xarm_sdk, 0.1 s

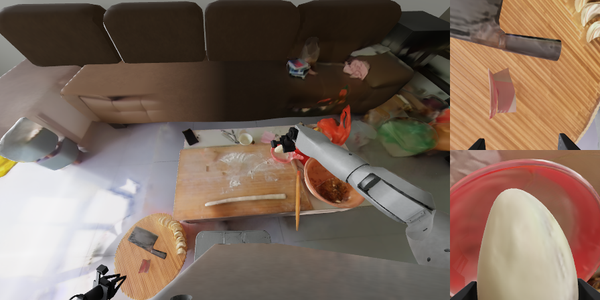R 655 -340 570, 16 -5 -99, 99 8 15, 56. L -17 576 443, 38 -37 -85, -17 -93 33, 42. Base. Camera 158 59 1376, 52 -1 -86, -1 -100 0
right.set_servo_cartesian([654.5, -339.8, 570.4, 171.2, 3.5, 93.9])
right.set_gripper_position(532)
left.set_servo_cartesian([-16.8, 576.0, 443.2, 158.9, -24.6, -1.3])
left.set_gripper_position(400)
base.move(0.0, 0.0, 0.0)

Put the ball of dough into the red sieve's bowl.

right.set_servo_cartesian([658.8, -345.9, 572.3, 170.9, 3.3, 93.4])
right.set_gripper_position(438)
left.set_servo_cartesian([-16.8, 575.9, 443.2, 159.0, -24.6, -1.3])
left.set_gripper_position(416)
